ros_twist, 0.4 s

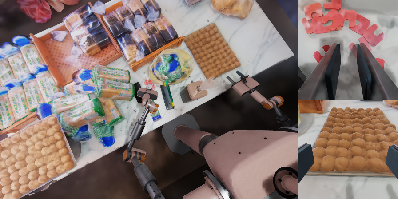R 362 -410 131, 92 1 -39, 1 -100 0, 78. L 573 177 28, 38 -33 -86, -67 -75 0, 17. Camera 372 288 1048, 12 -7 -99, -46 -89 0

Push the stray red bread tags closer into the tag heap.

right_twist: {linear: {x: 0.000, y: 0.000, z: 0.000}, angular: {x: 0.00, y: 0.00, z: 0.00}}
right_gripper: {position: 0.077}
left_twist: {linear: {x: -0.002, y: 0.000, z: -0.001}, angular: {x: 0.00, y: 0.01, z: 0.00}}
left_gripper: {position: 0.005}
